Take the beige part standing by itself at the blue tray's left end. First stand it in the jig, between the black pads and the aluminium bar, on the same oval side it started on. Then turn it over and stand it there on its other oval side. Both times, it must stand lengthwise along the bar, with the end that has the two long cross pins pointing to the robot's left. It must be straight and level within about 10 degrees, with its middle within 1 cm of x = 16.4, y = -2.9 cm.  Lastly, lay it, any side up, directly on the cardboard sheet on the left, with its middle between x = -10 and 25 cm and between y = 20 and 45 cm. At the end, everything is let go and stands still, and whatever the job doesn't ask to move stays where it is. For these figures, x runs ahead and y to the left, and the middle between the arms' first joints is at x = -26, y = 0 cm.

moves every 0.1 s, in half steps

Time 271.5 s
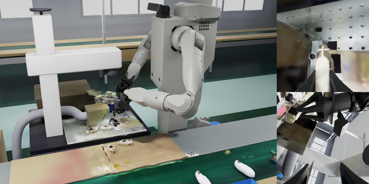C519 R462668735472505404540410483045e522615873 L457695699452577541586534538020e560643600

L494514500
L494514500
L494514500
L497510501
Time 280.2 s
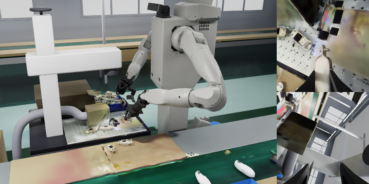C519 R462668735472505404540410483045e522615873 L479690670442575531572530563020e592626587

L543510456499492496500
L543512462499492496500
L541502462503488499500
L555504452503486497500
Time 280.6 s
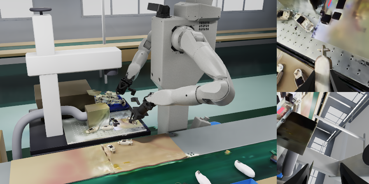C519 R462668735472505404540410483045e522615873 L487691662440575527567528569020e600617584

L544512460500492494500
L539516463501492496500
L539514461502488501500
L556522450501486498500
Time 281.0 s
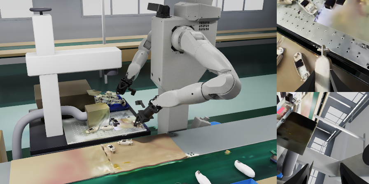C519 R462668735472505404540410483045e522615873 L495694654439576523562527574020e606608581

L559542449500488494500
L542546460501492496500
L528546470501494498500
L524536479501494498500
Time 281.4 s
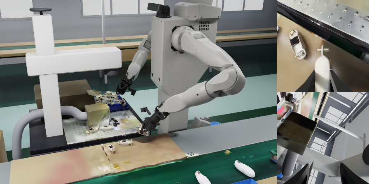C519 R462668735472505404540410483045e522615873 L503702647439577520558525578020e609602580

L514520486
L507520492
L504522495
L503522492
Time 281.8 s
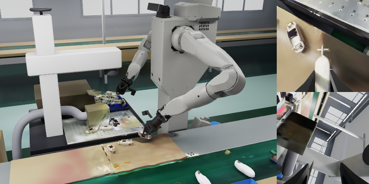C519 R462668735472505404540410483045e522615873 L505706645439577519557525578020e610602580

L503518497
L501516498
L501516498
L503516499
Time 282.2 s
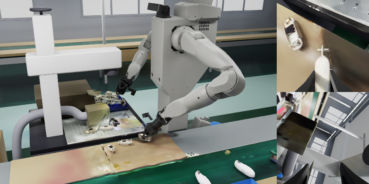C519 R462668735472505404540410483045e522615873 L505709644439577519557526578020e610604581

L504514499
L502510501
L500504500e507508505
hold
